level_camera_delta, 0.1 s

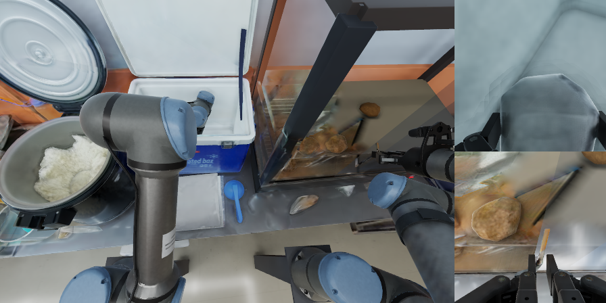R 511 549 289, -5 82 57, 100 0 9, 13. L -180 877 465, -35 83 -43, -58 17 80, 87. Camera 942, 2 88 47, 100 -3 0

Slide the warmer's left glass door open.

R514499502500500500499 L500500500
